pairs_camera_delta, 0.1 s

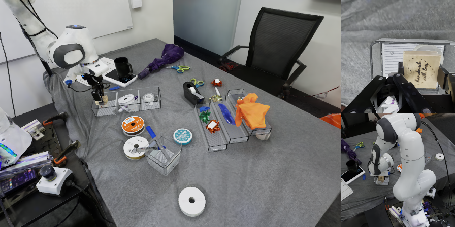R -341 -67 914, 4 74 67, -16 -66 74, 50. Camera 606, -4 -74 -68

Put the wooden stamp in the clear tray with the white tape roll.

position x=+1 y=+5 z=+10 rotation rx=+1.0 ry=+0.6 rz=-0.2 grip=-40
